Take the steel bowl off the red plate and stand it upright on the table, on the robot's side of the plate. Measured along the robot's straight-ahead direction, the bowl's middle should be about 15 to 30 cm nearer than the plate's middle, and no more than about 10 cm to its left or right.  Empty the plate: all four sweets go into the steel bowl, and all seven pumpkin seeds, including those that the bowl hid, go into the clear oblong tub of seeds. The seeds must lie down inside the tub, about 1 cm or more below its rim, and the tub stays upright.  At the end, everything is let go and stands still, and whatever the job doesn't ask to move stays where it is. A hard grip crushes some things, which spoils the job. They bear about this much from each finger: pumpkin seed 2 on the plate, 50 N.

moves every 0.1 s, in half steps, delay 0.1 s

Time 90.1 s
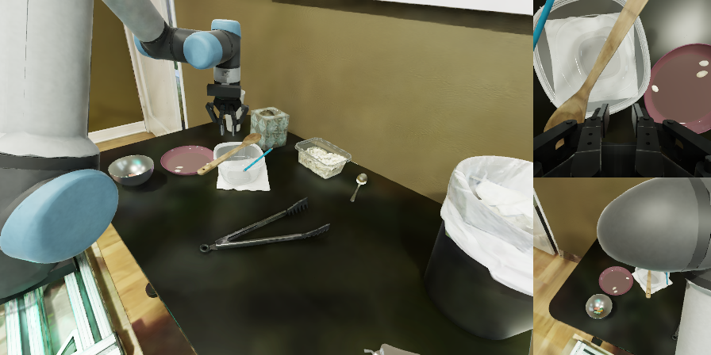C535 R467593442500600500400500498027

R354504473
R355512474500496500500
R377534477
R396550481
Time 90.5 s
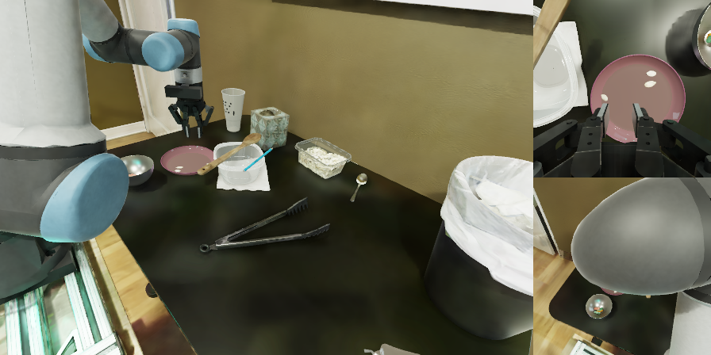C535 R440597437500600500400500496027

R436570488
R462578492
R489566496
R495546498
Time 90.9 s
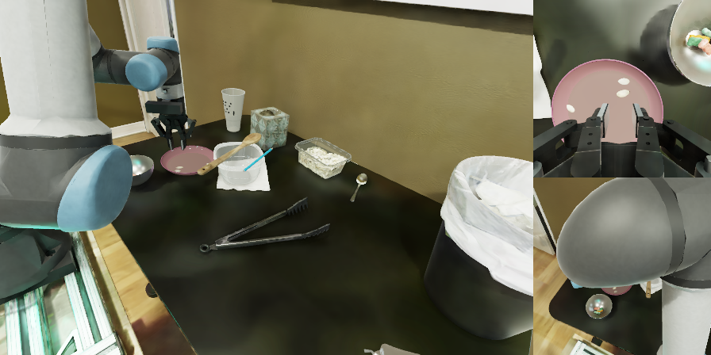C535 R433608436500600500400500496027

R497522499
R497512499
R497504499
hold
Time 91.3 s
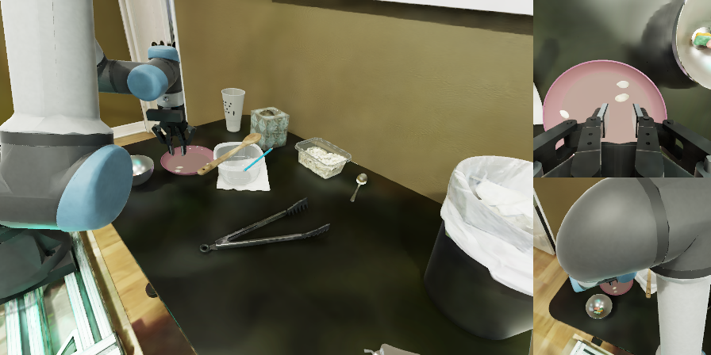C535 R433611436500600500400500496027

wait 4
R500506500500524500490
R503514501500548500490
R504520503500582500490
R505522502500596500500
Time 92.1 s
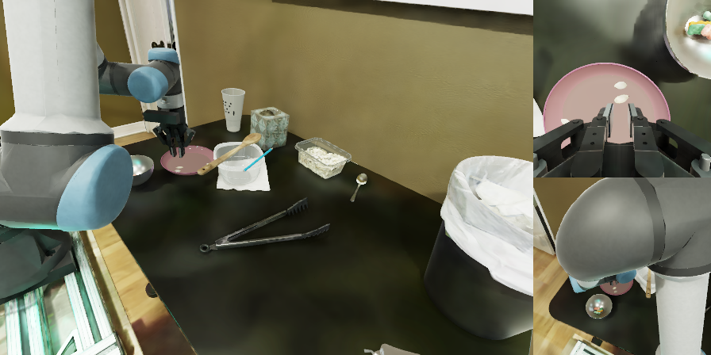C535 R433613436500600500404500529017

R504520504500608500500
R504520504500608500500
R504522504500606500500
R506526504502604499500
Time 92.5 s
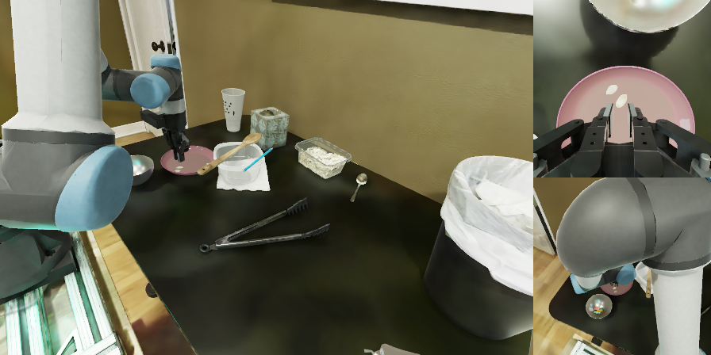C535 R434617436500600499437501578017

R506532504502566499500
R504536503502530499500
R503528501
R503516501
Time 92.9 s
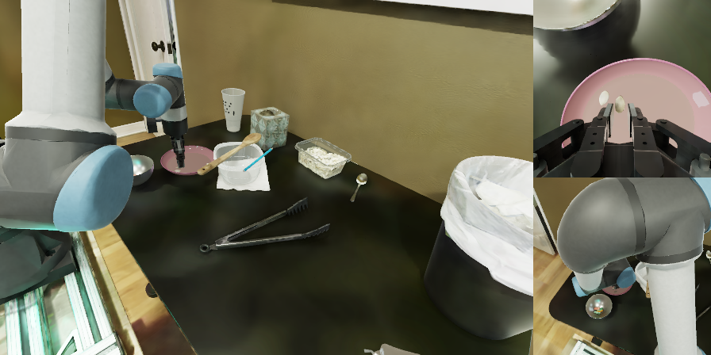C535 R434623437500600500462500593017

R503504501
hold
hold
hold
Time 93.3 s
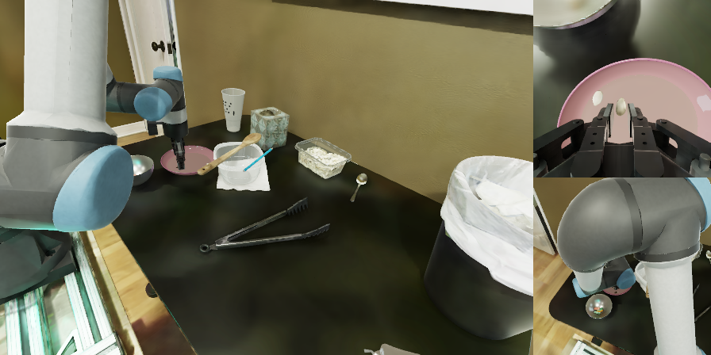C535 R434623437500600500462500593017

R503500501500498500483
R502500499500498500483
R502500499500498500484
R502500499500500500489
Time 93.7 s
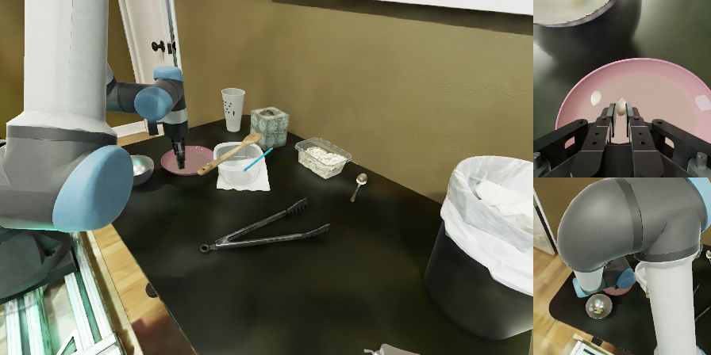C535 R434623437500600500461500592011

R502500499500500500489
R500500500500500500489
R500490500
R500478500
R500446500
R501422502
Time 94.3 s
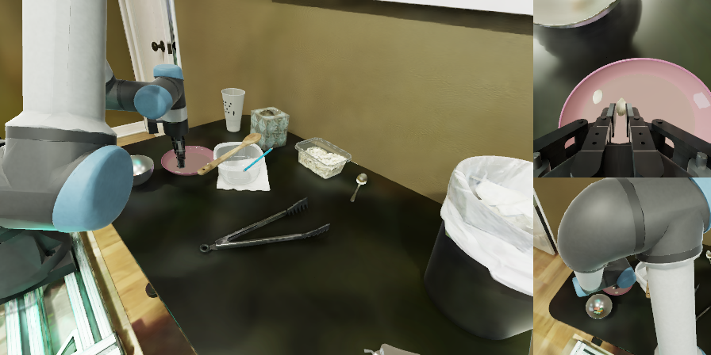C535 R435618436500600499461501592011

R516392505501496502490
R530382507
R563390513503492501490
R587408517502492499490
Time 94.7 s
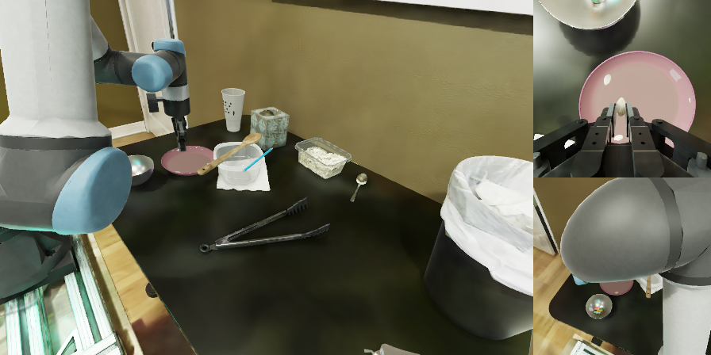C535 R439601437500600499459501591011

R618442521502488499490
R634462522500488500490
R644484524502486499490
R647490525500486500490
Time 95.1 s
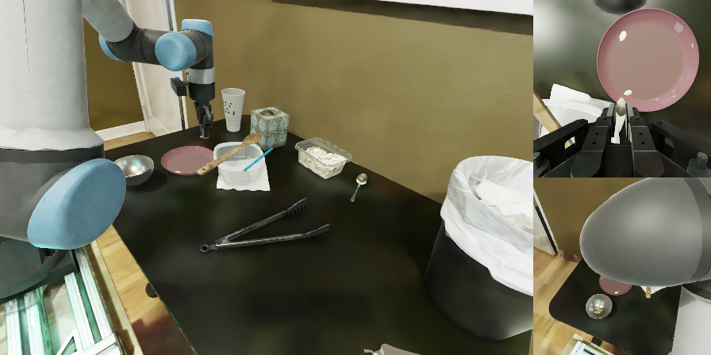C535 R466593441500600500452501587011

R646496523502484499490
R648498522500484500490
R646500523501484502490
R646500523500484500490
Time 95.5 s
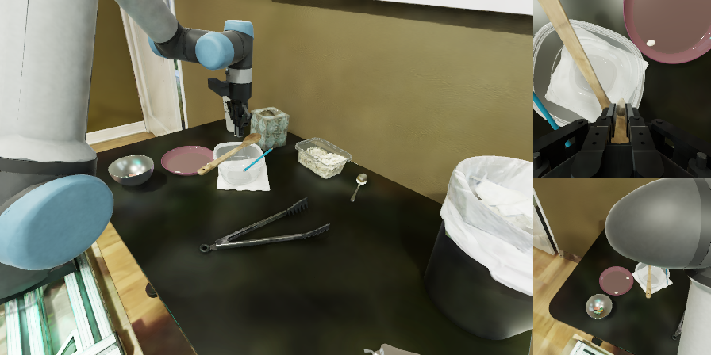C535 R489593444500600500444501583011

R646498523500484500490
R645498521500484500490
R648498522501486502490
R646500523500486500490
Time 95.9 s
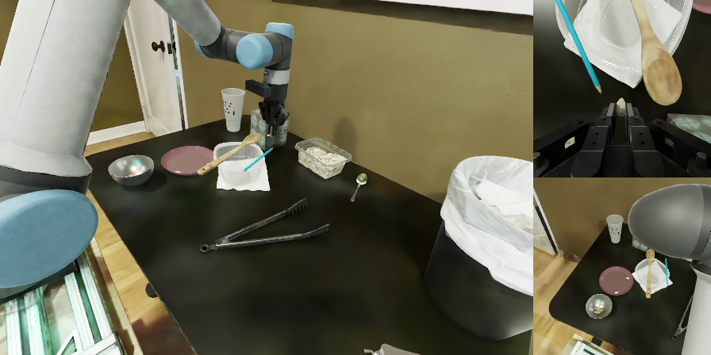C535 R519593449500600500436500576011

R646504523500486500490
R646510523500488500490
R635532519501490502490
R621550518500492500490
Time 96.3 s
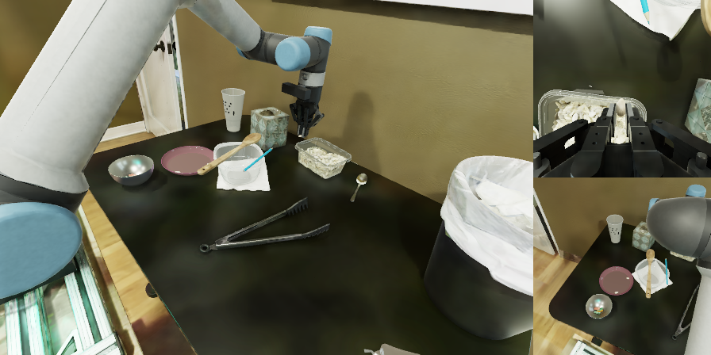C535 R545596453500600500430500572011

R582572512
R554578509
R522564504
R511544504
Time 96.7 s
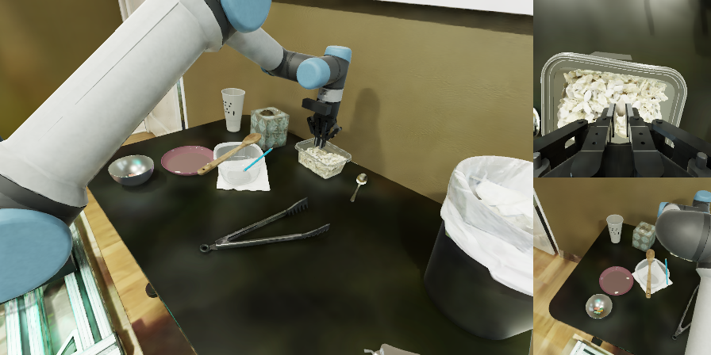C535 R554609454500600499429501571011

R503518501502500499514
R501508502502498499513
R500502500500498500513
R501498502501498502505
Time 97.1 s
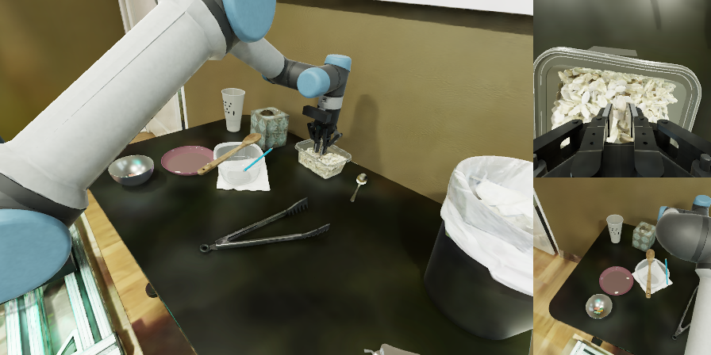C535 R554610454500600500429501570024

hold
hold
hold
hold
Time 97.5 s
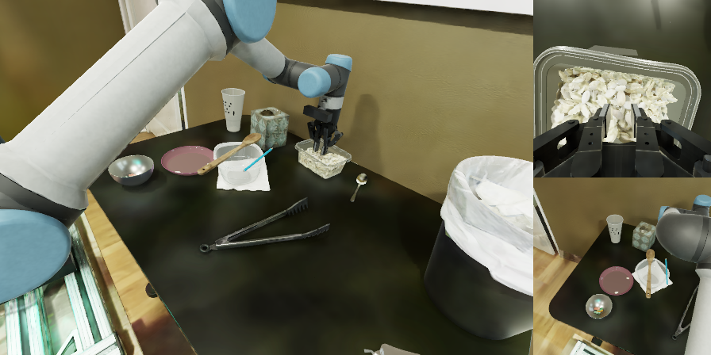C535 R554610454500600500429500570024

R498488501
R498476501
R493446499
R487422500
R450416494496496504500
R414426489490494507500
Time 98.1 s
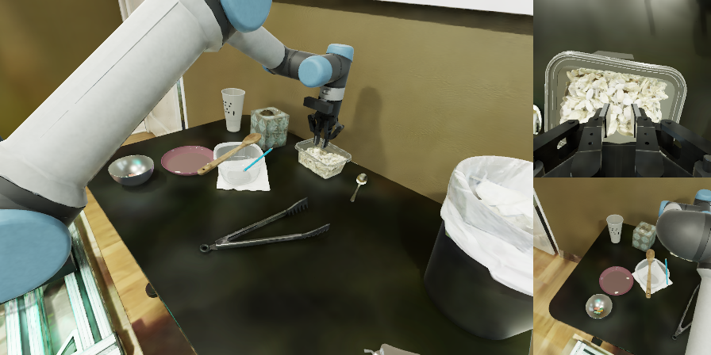C535 R549599453498600498428500569024

R372452482485490514500
R353466480483490515500
R343484476479486520500
R341488477476486519500
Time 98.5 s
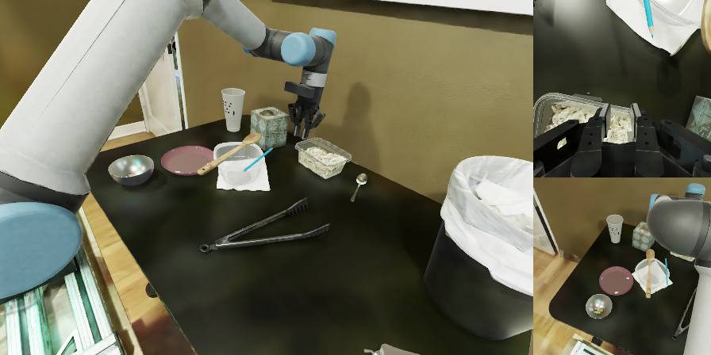C535 R523594449488598485423500564024

R343492476473484522500
R340492475471484522500
R342492474471484522500
R342492474471484522500
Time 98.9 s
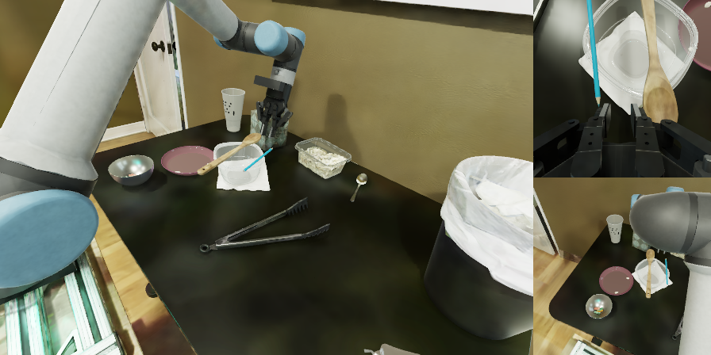C535 R498594445479592468418501557024

R343492476470484520500
R343492476470484520500
R342492474471484517500
R343492474471484517500
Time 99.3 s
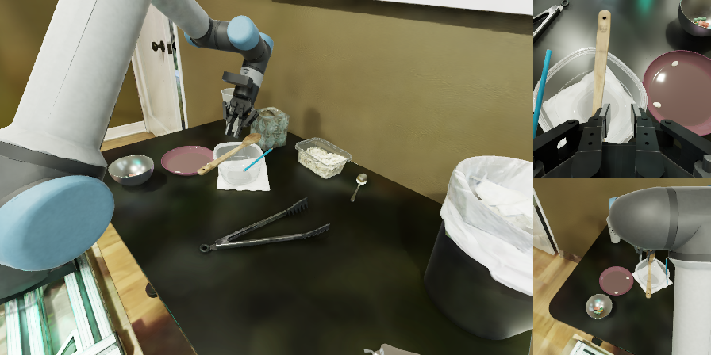C535 R470593440472581449412500548024

R344502475473486513500
R347512476475488513500
R371538480480492510500
R397554482484492508500
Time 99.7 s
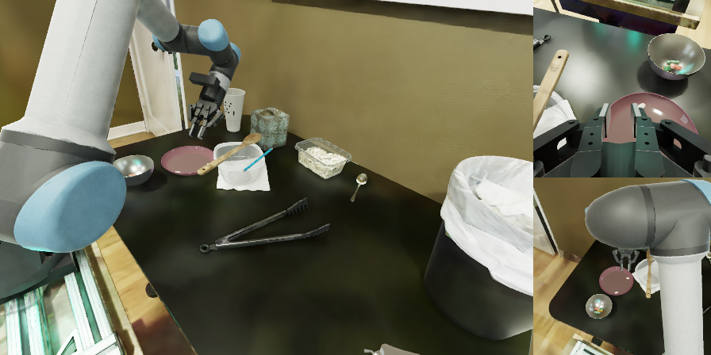C535 R443595436471570435409500541024

R443578489492496502500
R471588492
R494574496
R496552497
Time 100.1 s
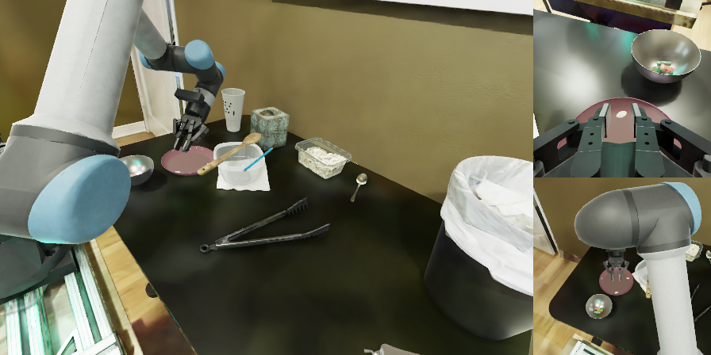C535 R436610435472567432408500539024

R497522499
R497510499
hold
hold
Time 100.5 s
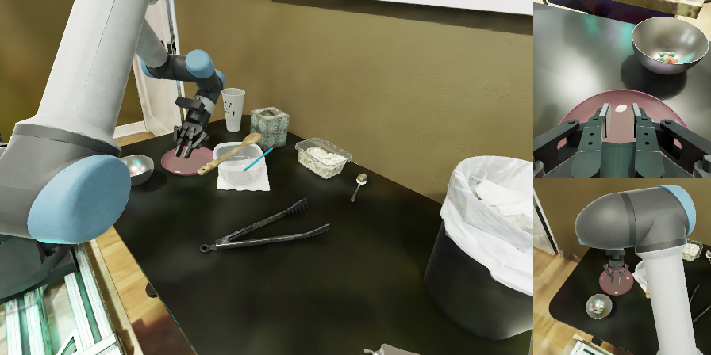C535 R436612435472567432408500539024

hold
R495508489498500501476
R491514478498500501476
R482528460500502500477
R476536447500502500492
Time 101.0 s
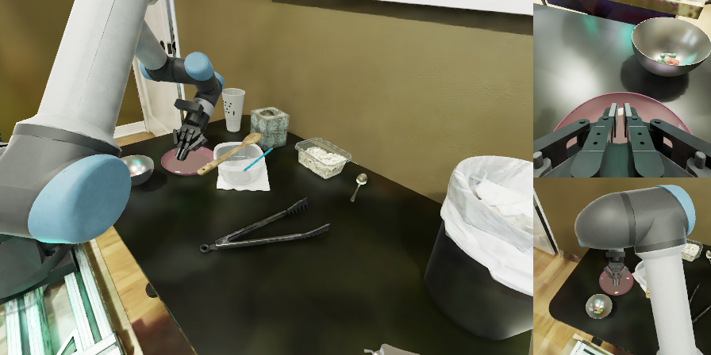C535 R435615432471567431408501539001

R479536459
R489528479
R500518504
R504512512
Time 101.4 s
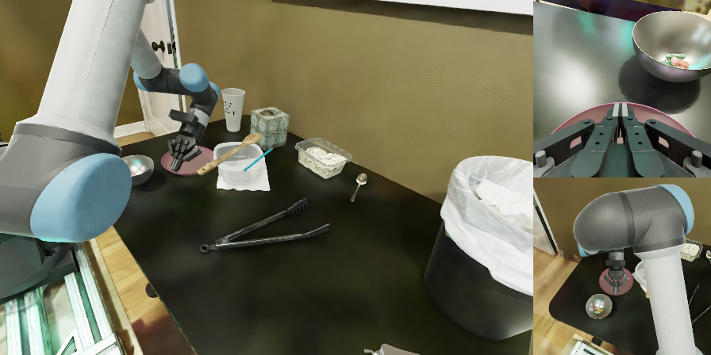C535 R432621426471567431408501540001

R508506521
R510502520
R511500521
R510498520
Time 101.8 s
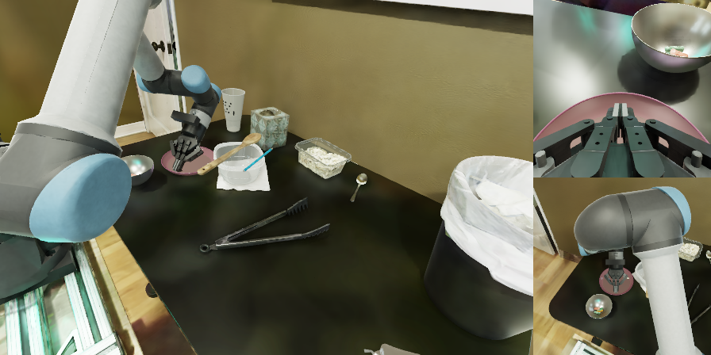C535 R433622430471567431408500540001

R508498512
R505498506
R503490501506508499499
R504478503512516496499
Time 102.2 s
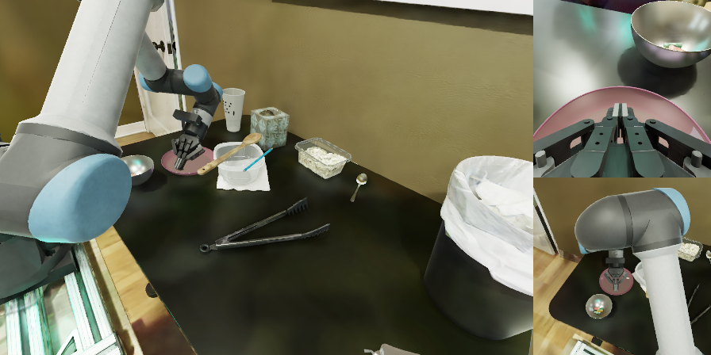C535 R434622431470567432409500540001

R502470504530548480516
R503470505545572469516
R503472505551590454516
R505472506546590450500
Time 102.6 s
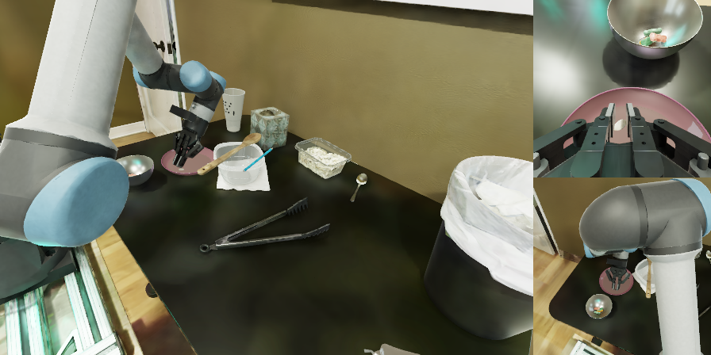C535 R434618432463585463430501572017

R505472506537590441500
R506472504532590439500
R506470504520580443500
R507470501512570449500
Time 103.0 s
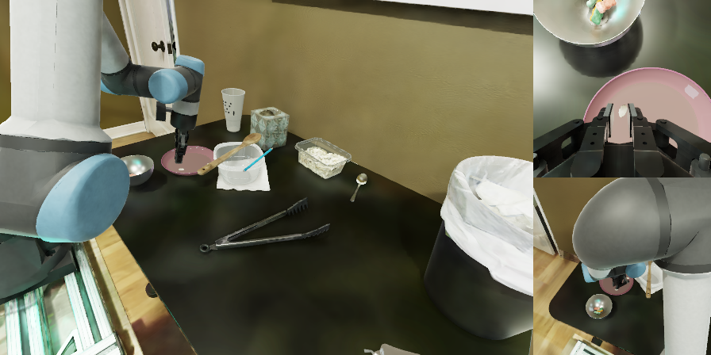C535 R434613432487599497480500598017

R505478502505538470500
R503490501503516487500
R501496502
hold
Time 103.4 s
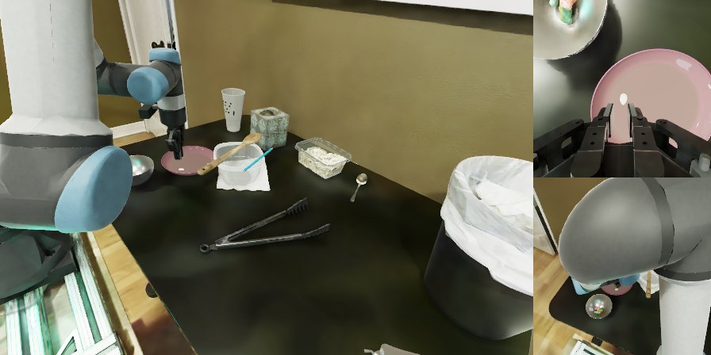C535 R435611432500600500497500600017

hold
R501496502
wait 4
R501508502500502500500
R501518502500506500500
R502540504500510500500
R500556504500514500500
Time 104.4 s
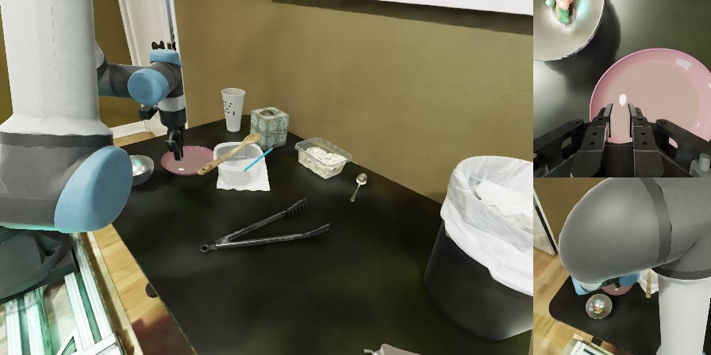C535 R435613433500600500500500600017

R501560502500510500500
R501550502
R502532499
R501520497
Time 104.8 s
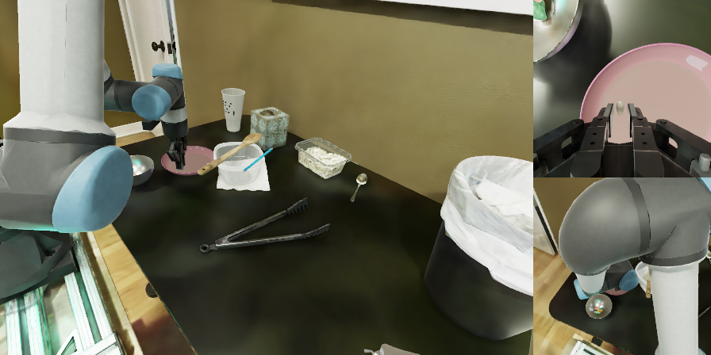C535 R435622433500600501504499600017

R501508497
R501506497
R501504497
R501504497
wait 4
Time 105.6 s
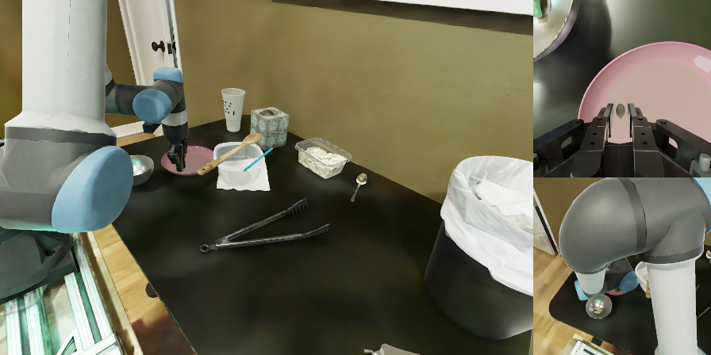C535 R435623433500600500504500600017

R500502500500498500483
R500500500500496500483
R500500500500498500484
R499500498500500500490
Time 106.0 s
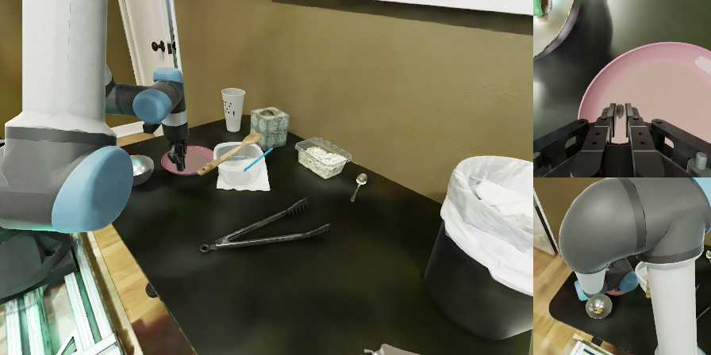C535 R435623433500600500502500600010

R500500500500500500490
R500500500500498500490
hold
hold
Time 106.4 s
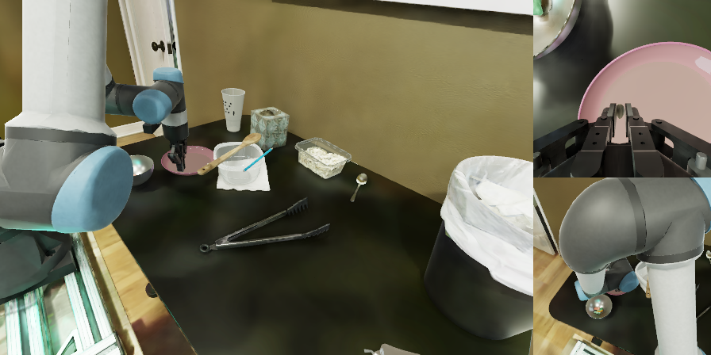C535 R435623433500600500503500600010

hold
R500488500
R500478500
R500446500
R501422502
